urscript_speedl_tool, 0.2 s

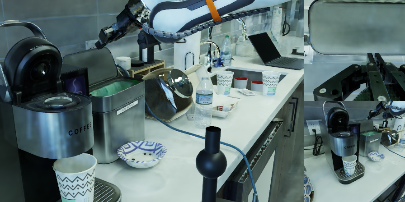R -158 144 1009, -72 58 38, -47 -1 -88, 8. Camera 486, 0 31 95, 100 0 0

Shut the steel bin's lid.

speedl(in_tool([-0.093, -0.013, 0.098, -0.02, -0.37, 0.01]), a=5)
rq_move(254)
